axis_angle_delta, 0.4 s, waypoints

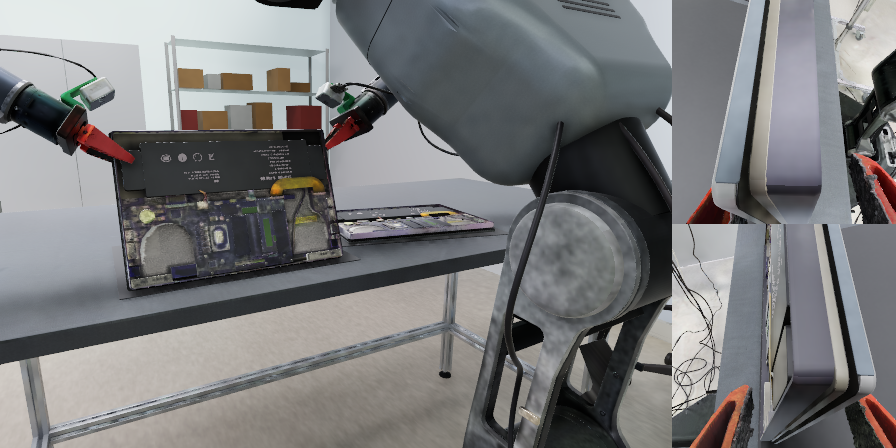R 235 52 203, -9 82 -57, 97 -5 -22, 42. L 232 401 192, -16 -82 -55, -96 0 28, 42. Camera -509 451 254, 85 -48 -23, -49 -87 0

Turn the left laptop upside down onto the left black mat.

right position: -0.5 0.4 -2.0; rotation: 0.13 0.97 0.21 7.8; gripper: 6.0
left position: 1.1 -0.6 -1.5; rotation: -0.17 0.93 -0.33 4.7; gripper: 6.0
